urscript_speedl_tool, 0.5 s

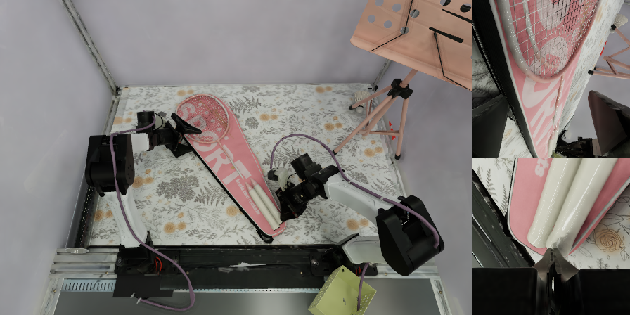R 127 908 309, -60 79 -9, 53 48 70, 0. L -187 909 619, 68 54 50, 42 -84 34, 86. Camera 955, -2 86 51, 100 3 0

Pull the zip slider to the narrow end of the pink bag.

speedl(in_tool([0.000, 0.000, 0.000, -0.01, 0.01, 0.01]), a=5) # right
rq_move(255) # right
speedl(in_tool([-0.053, 0.000, 0.005, 0.00, -0.03, 0.02]), a=5) # left
rq_move(3) # left
